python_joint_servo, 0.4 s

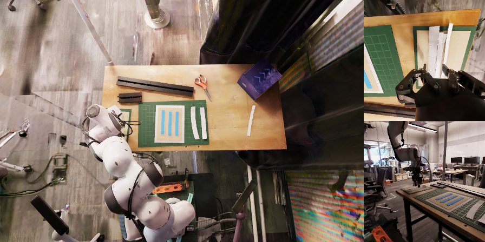R joints 31 25 2 -112 -5 136 42, 512 336 35, 0 0 -100, 8 100 0, 49. Camera 225 -60 1308, 24 -1 -97, -3 -100 0
arm.servo_j([0.549, 0.439, 0.039, -1.959, -0.090, 2.375, 0.728])
arm.gripper.move(0.049)

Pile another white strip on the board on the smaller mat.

arm.servo_j([0.458, 0.328, 0.043, -2.074, -0.081, 2.378, 0.620])
arm.gripper.move(0.051)
